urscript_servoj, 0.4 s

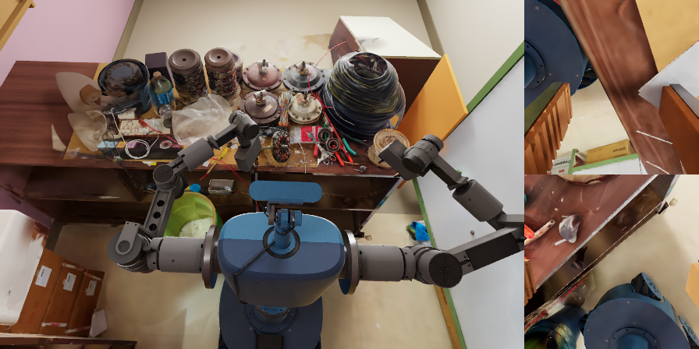R joints 32 23 -114 -86 -92 -90, 385 -409 143, 28 2 -96, -65 -74 -20, 68. L joints -14 97 -42 -103 87 -118, 439 98 19, -9 -18 -98, 93 -37 -2, 38. Camera -191 41 1131, 47 2 -88, 4 -100 0
servoj([0.5504, 0.4023, -1.9903, -1.5064, -1.6099, -1.5691]) # right
rq_move(0) # right
servoj([-0.2483, 1.6958, -0.7332, -1.8005, 1.5244, -2.0555]) # left
rq_move(111) # left

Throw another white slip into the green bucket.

servoj([-0.2469, 1.6259, -0.8083, -1.7994, 1.5297, -2.0661]) # left
rq_move(113) # left
